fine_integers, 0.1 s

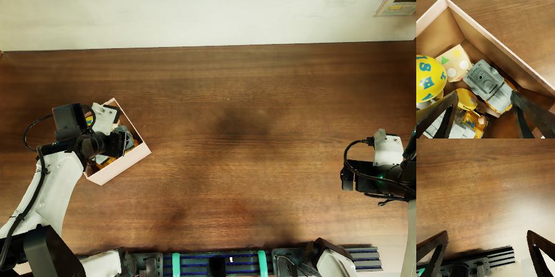R 193 -353 196, 26 -14 -96, -15 -98 10, 95. L 351 289 97, 49 -13 -86, -23 -97 2, 67. Camera 71 25 792, 36 -1 -93, -3 -100 0
19332,-35327,19571,29872,-2123,4133,9460,35150,28898,9671,29378,-3337,7994,6668

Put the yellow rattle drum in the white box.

19357,-35310,19584,29873,-2116,4140,9460,35375,29071,14277,29405,-3291,8292,7800
